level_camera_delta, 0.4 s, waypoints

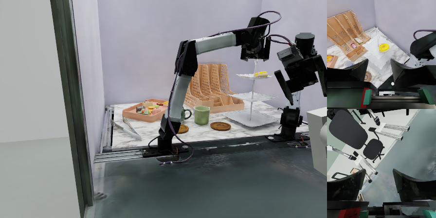R 449 181 699, -40 34 -85, -73 45 52, 88. L 451 106 1142, 45 24 86, 89 -4 -46, 72. Camera 478, 0 30 95, 100 0 0

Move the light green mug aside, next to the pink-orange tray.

R500500500500500500500 L365583559471520527501
